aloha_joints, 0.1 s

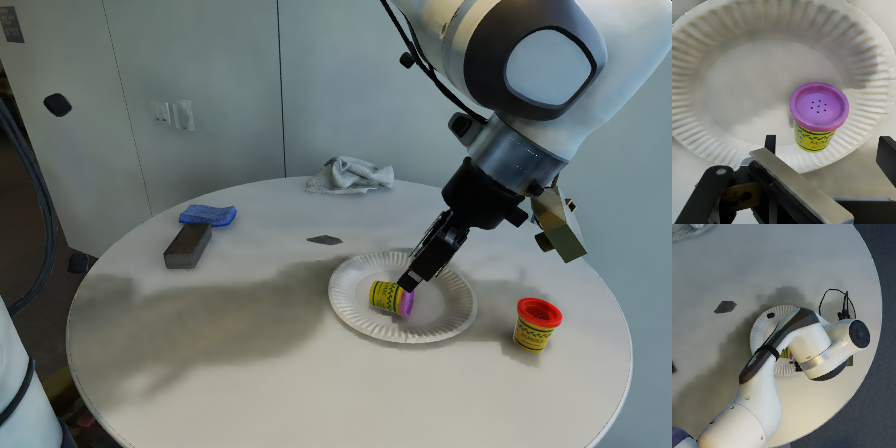R joints -18 4 -32 -119 19 102 -143, 359 -303 77, 1 45 -90, -100 7 2, 75. Camera -51 -359 339, 83 35 -43, 40 -92 2
[-0.311, 0.062, -0.555, -2.076, 0.329, 1.775, -2.489, 0.86]

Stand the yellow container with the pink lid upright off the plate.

[-0.314, 0.053, -0.557, -2.092, 0.353, 1.781, -2.514, 0.85]
